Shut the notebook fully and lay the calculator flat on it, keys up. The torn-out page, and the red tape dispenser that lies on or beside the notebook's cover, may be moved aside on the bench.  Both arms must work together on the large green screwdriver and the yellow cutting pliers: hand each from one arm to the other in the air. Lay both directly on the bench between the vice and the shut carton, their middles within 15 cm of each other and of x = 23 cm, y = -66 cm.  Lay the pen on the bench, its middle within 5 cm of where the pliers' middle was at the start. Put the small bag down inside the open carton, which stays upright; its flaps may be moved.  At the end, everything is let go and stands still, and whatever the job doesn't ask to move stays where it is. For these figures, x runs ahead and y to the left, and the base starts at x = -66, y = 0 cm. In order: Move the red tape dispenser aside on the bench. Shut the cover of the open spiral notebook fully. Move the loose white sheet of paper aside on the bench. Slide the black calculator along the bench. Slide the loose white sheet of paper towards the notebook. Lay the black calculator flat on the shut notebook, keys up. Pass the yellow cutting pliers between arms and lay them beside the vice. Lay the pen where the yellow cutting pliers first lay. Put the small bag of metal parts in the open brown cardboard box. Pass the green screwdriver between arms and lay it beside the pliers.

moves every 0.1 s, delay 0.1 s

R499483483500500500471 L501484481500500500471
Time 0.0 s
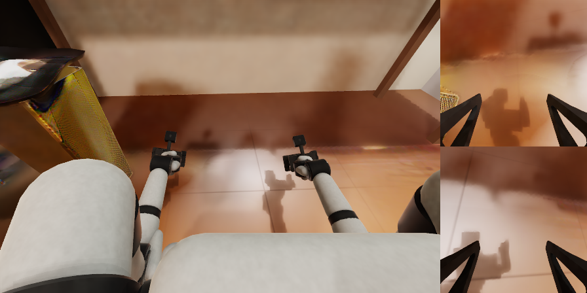C545 R591654381514566574597477502089e580601263 L448651385487565575598520500089e459600266

R497463467500500501471 L505468464500500499471
R498456457501500501483 L505461455501500499484
R502461455 L501466452
R500462455 L502465453
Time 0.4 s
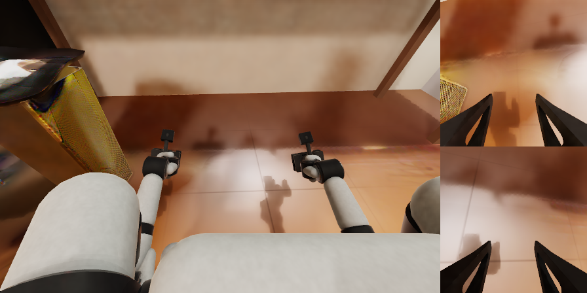C545 R589639369513565575597477503058e583603252 L450638372487565575598519500059e457603254

R498458459e500504470 L504460457e501505467
R499452465e500502479 L504454463e502503476
R498449470 L505451468
R500450483497498503500 L502452483497504497500
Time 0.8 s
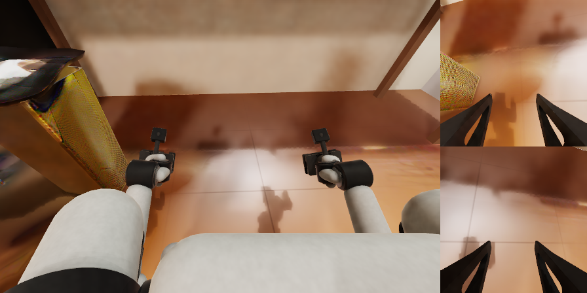C545 R589622354513565575598478502059e586602240 L451621355487565575598519501060e455603242

R505464488497499499500e538458501 L497466489497503501500e461460498
R504472494501500495500 L498472495502500504500
R494489493 L507489493502499501500
R498476493498498502500 L504477494498503497500
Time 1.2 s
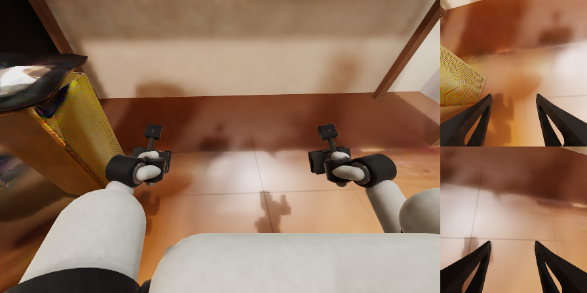C546 R584620353512566574597478504059e594600242 L444620352486566574598520501060e439601241

R501472496500500501500e503469495 L502474496499502498500
R502476495502502497500 L500476496502499502500
R495489494 L505488493502499502500
R498473497499499502500 L504473498499502498500
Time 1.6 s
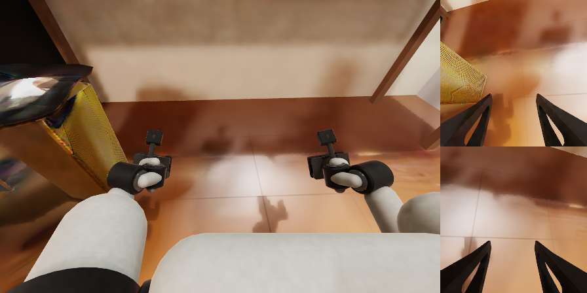C546 R586622351514566573597477503059e595598239 L446622351487566574598520500060e439599239

R500470499501500501500 L502471499500501499500
R501476498 L501475499502499501500
R498470498499499501500 L500469500500501499500
R498473496499500500500e500471497 L505473497500501498500
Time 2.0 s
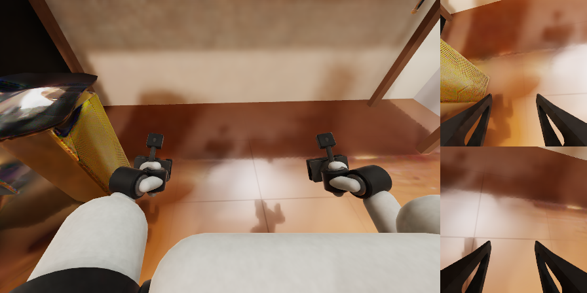C545 R586624349513567573598478503059e594598236 L447624350488566574598519499060e440600237

R501476498 L503476498502499501500
R500466501501500500500 L501467501500500500500
R497471496500500501500e498471497 L505471498500501499500
R500476500 L502475500
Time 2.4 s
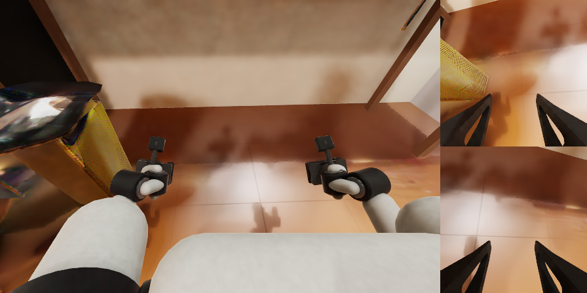C545 R585625349512567573598478503059e594599236 L448625349488566574598518499060e440601236

R501467502500500500500 L500468502500501500500
R497472497499500500500e498473499 L503473499499500499500
R499478499 L503476500
R501466503501500500500 L500467503500501499500
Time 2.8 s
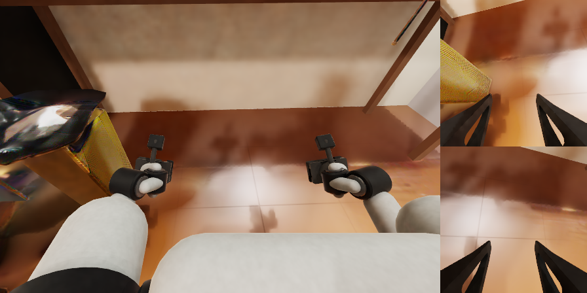C546 R583625351513567574597477504059e593599238 L444625350487566574598519500060e438600237

R497472498500500501500 L504472500500501499500
R499478499 L503477499502499501500
R501467502500500500500 L500468502500500500500
R497471497500500500500e499473499 L505473499500501499500
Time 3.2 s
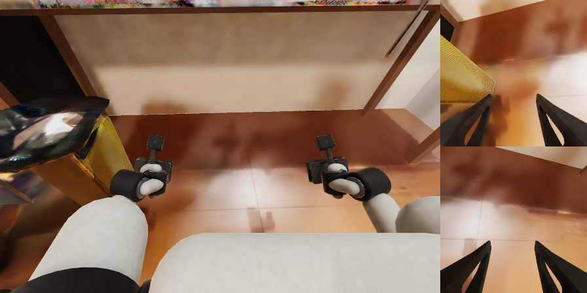C546 R585622352514566574597477503059e593595240 L446622353487566574598520499060e439597240

R498477500 L503476501
R501467502500499501500 L500468502500501499500
R498472498499500501500 L504473499499501499500
R501477499 L502476500502499501500
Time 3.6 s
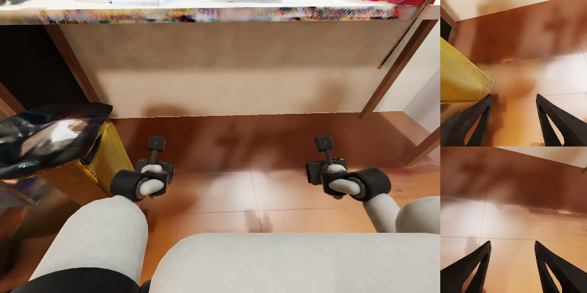C546 R583625349511567573597478505059e595599237 L445625347487566574598518501060e440601234

R500467502500500500500 L500467503500500499500
R497472497500500501500 L505473499499501498500
R500477500 L502476500502500501500
R501468502500500500500 L500468503500501500500
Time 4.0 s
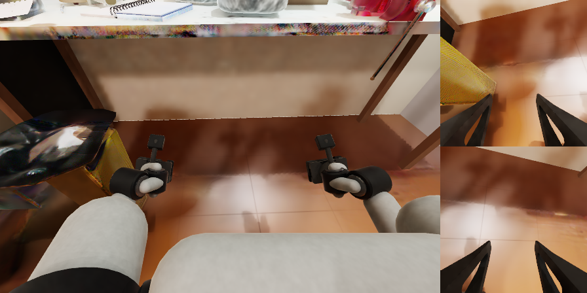C546 R583628347513566574597478503059e593602235 L445628348487566574598519500060e438604235

R497472498500500500500e499474500 L504473499500501499500
R499477500 L503476500
R501467502500500501500 L500468502500501499500
R497472497499500500500 L502472500500500500500
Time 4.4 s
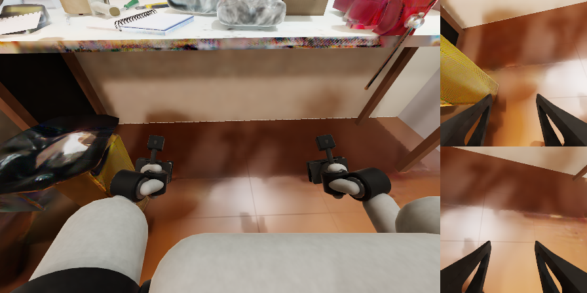C546 R586625346513566574597477503059e596599234 L448625346488566574598519500060e441600233

R500477500 L502476500
R500467502500499501500 L501468502500501499500
R497472497500500501500 L504473499499501498500
R501477500 L502476500502499501500
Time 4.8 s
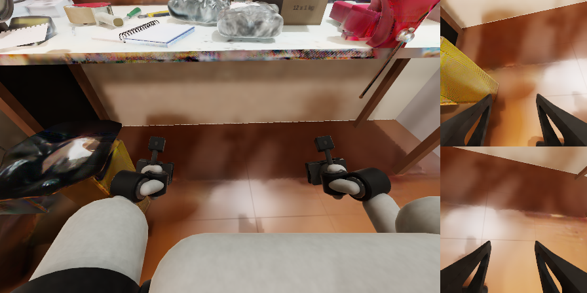C545 R584624351511567573597478505059e595598239 L446624349487566574598518501060e440599235

R499468502500499501500 L500468503500500500500
R498472497499500501500e499474500 L505473499500501498500
R500477500 L503476500502500500500
R501467503500500500500 L500468502500501499500
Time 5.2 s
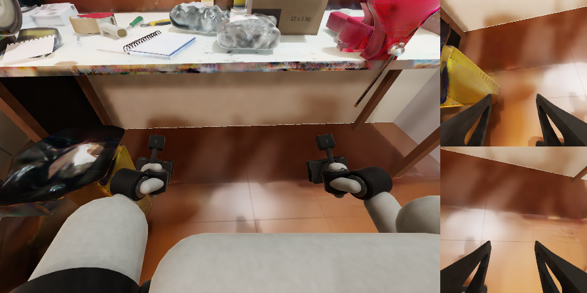C546 R584624349513566574597477503059e593598236 L446624349488565575598519500060e438599236

R497472497500500500500 L502472500500500499500
R500477499 L502476500
R501467502500500501500 L500468503500501500500
R498472497499500501500e499474500 L504473500499501499500
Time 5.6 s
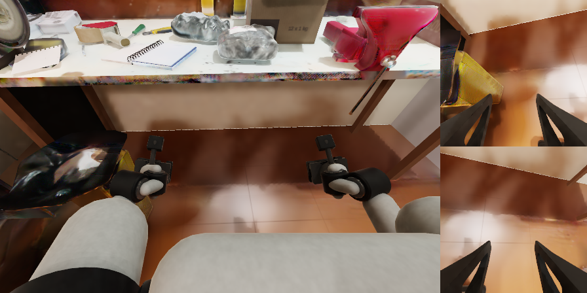C546 R583625349513567574597477504059e593598236 L444625348487566574598520500060e438600235

R500476500 L503476500
R501467503500500500500 L500468503500501499500
R497472498500500500500 L503472500500500499500
R499477500 L503477500502499501500
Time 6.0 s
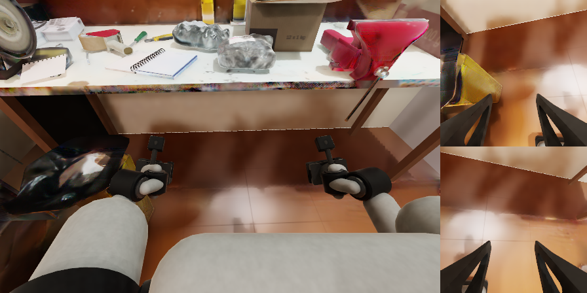C546 R581625349512567573597478504059e590599237 L442625349488567574598519500060e436601236

R501468502500500501500 L500468503500501500500
R497473496499500501500 L505473499500501498500
R499476500 L503476500
R500467503500499500500 L500468502500501499500
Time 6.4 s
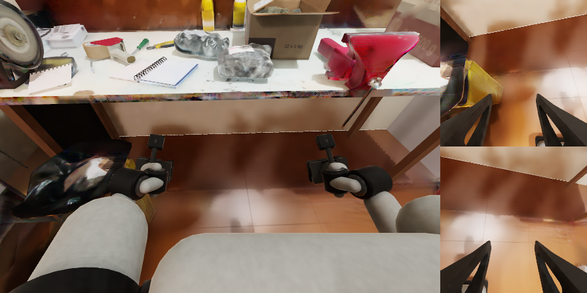C546 R584624349512567573597477504059e594599236 L446625348487566574598519501060e440600235

R497472497500500500500 L503472500500500500500
R499477499 L502476500
R501467502500500500500 L501468502500501499500
R497471497500500501500 L504473499499501498500
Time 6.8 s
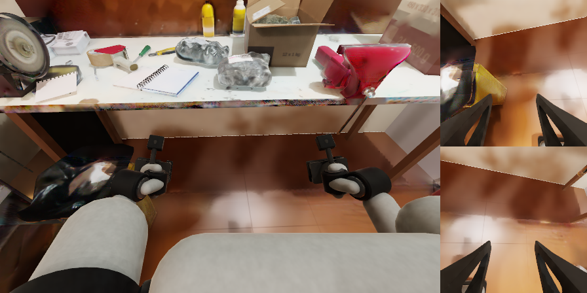C546 R587627350513567573597477504059e597600237 L448627349486566574598520501060e442602235

R500476500 L502476500502499501500
R502468502500500500500 L500467503500501500500
R498472497499500500500 L505473499500501498500
R498477499 L503476500
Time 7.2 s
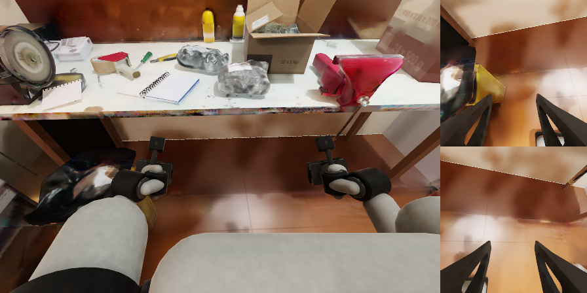C546 R579624347513567573597477503059e588598235 L441624348488566574598519499060e433600235

R500467503500499501500 L500469502500501499500
R498473498500500501500 L503472500499500500500
R499477500 L502476500
R501468502500500500500 L501467503500501499500
